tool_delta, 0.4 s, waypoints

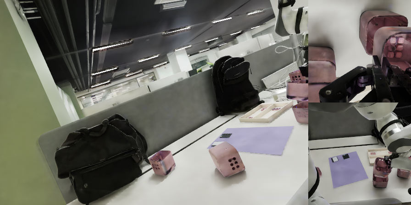R 701 228 721, -28 95 13, -94 -24 -26, 4. Camera 399, -3 7 100, 93 36 0

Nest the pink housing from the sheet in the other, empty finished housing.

R505497520500500500496
